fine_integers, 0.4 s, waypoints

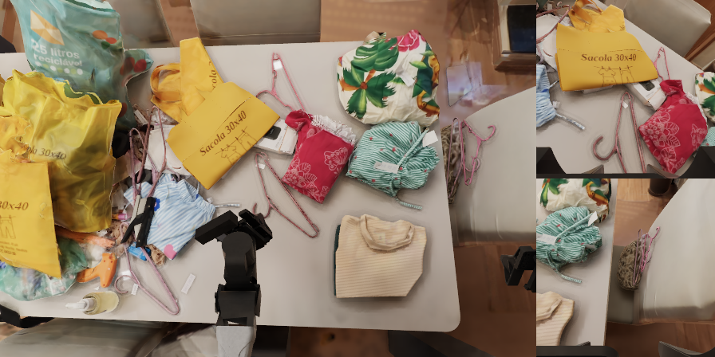R 336 -296 222, 71 1 -70, 3 -100 1, 74. L 419 301 204, 81 12 -58, 39 -84 37, 47. Camera 319 195 1057, 24 8 -97, 1 -100 -8
33588,-29569,22245,-28977,-479,-12059,7373,41861,30138,20393,25389,8141,13569,4666

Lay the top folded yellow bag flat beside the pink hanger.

33587,-29569,22243,-28978,-479,-12058,7373,51361,30829,14837,19139,16653,13055,4705
